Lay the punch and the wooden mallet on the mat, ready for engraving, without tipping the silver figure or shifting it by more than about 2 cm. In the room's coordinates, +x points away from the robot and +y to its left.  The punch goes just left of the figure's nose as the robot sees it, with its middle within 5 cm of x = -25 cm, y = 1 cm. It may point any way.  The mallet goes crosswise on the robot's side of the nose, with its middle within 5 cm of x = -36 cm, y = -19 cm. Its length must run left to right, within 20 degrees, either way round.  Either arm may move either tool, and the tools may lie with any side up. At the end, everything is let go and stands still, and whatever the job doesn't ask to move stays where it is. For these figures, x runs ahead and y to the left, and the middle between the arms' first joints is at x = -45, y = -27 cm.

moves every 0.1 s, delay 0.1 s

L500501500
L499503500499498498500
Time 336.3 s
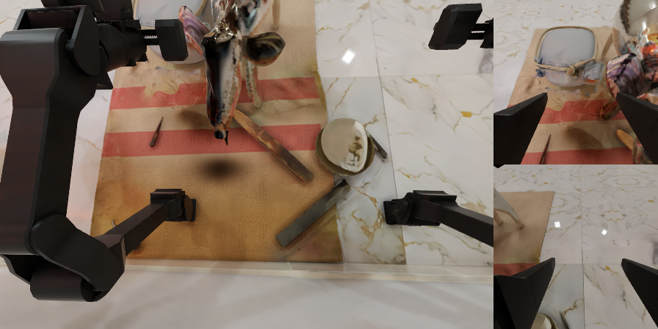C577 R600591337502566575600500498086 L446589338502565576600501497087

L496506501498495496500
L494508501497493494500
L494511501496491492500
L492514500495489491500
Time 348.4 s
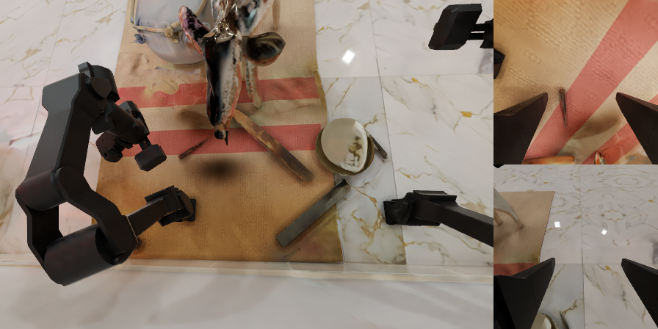C577 R600591337502566575600500498086 L426637296501600498445502583086

hold
R497502501499499500500
R487507504498497501500
R472515507495493501500
R457524509492489502500
R445532508490486501500
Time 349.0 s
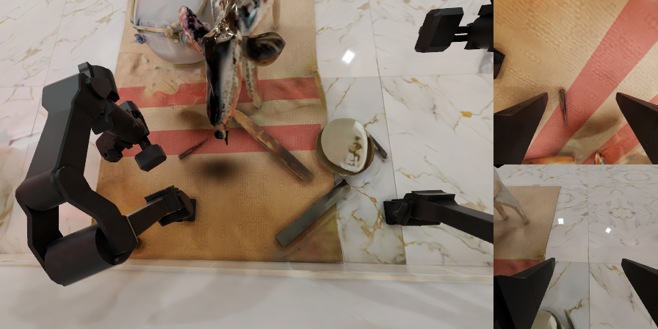C577 R592595339496569572600501504086 L426637296501600498445502583086

R434537503488484501500
R425542496487483499500
R419546487486482498500
R417549477486481496500
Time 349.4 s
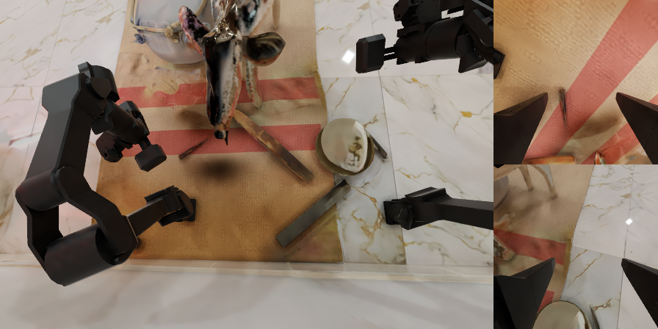C577 R565610338482580557596503526086 L426637296501600498445502583086

R419551466486480495500
R423550456487480493500
R431549450488482492500
R440546446490483492500
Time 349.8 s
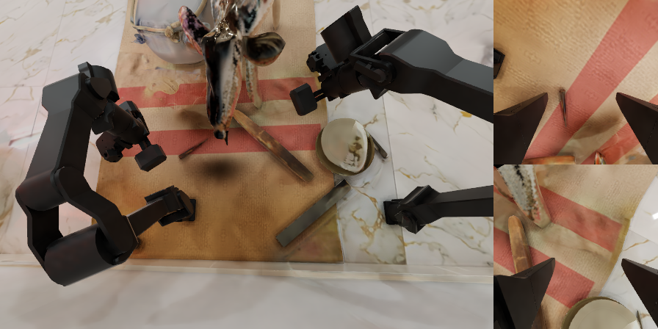C577 R534630324476591535586503551086 L426637296501600498445502583086

R451542445492484492500
R462537448494486492500
R472531455495488492500
R481523467497492494500
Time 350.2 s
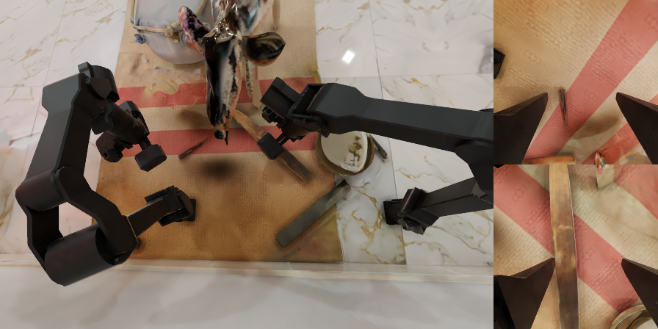C577 R516645302481596521573499568086 L426637296501600498445502583086

R490513481498495497500
R497506492
R500502499
hold
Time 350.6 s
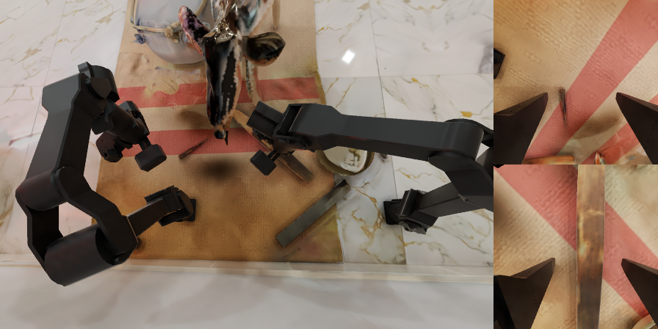C577 R513650296484597518569498572086 L426637296501600498445502583086

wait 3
R501504502500502499500
R502508503500504499500
R501511504500505500500
R501512504500505500500
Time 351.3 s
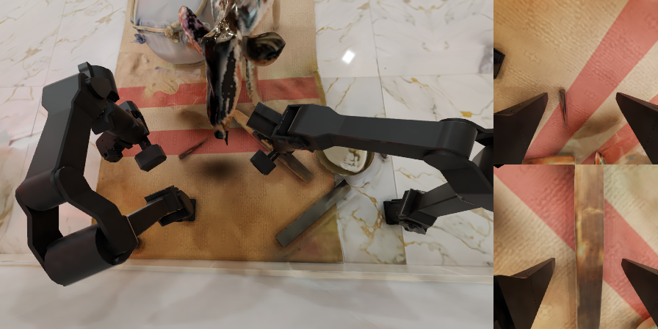C577 R513652296485597519571498570086 L426637296501600498445502583086

R501512503500503499492
R500510502500502500492
R500507501
R500506500500500500493
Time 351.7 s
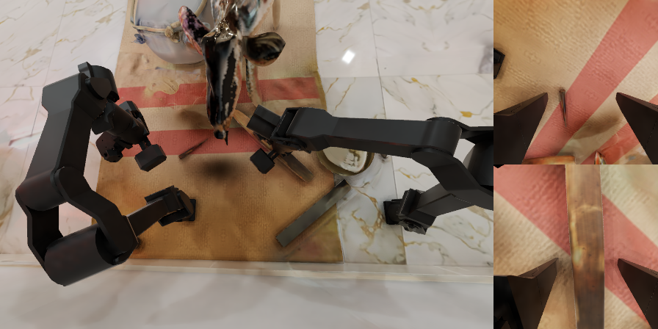C577 R513656297486597519574497567077 L426637296501600498445502583086

R500506500500500500490
R501506501500500499490
R503506502500500498495
R501505501500500499460
